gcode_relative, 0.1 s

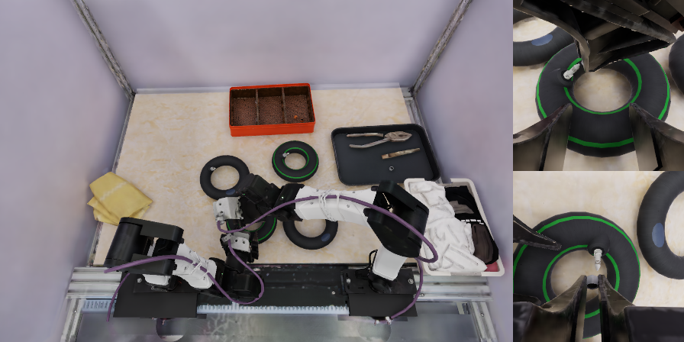R 182 82 87, 12 63 -77, 95 16 28, 12. L 136 80 62, 97 -20 -11, -20 -98 0, 57. Camera -160 10 979, 48 4 -88, 1 -100 -4

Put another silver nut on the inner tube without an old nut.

T1 G91 G1 X0.2 Y0.4 Z-0.8 A-0.1 B-0.2 C0.0 S0.0
T2 G91 G1 X0.0 Y0.0 Z0.0 A0.0 B0.0 C0.0 S56.3
